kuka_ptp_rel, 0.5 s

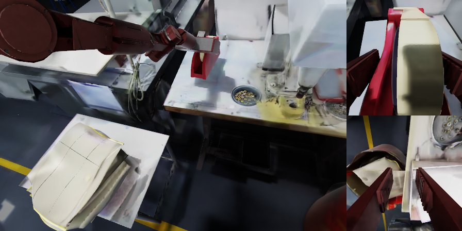R joints 73 85 -77 -72 -25 -55 108, 694 -466 124, 0 -10 -99, 100 1 0, 29. L joints 129 -104 -84 -46 -50 -8 -138, 979 112 138, 74 -17 -65, -22 -98 1, 63. Base. Head 17 55. Camera 328 11 567, 53 29 -79, 24 -95 -19

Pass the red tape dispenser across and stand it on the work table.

R: GRIP(27.9)
L: PTP_REL {A1 -0.02, A2 0.00, A3 0.10, A4 0.01, A5 0.00, A6 0.02, A7 0.00}
L: GRIP(22.4)
SET_base({forward 22.0, left -3.1, turn_left 1.75})
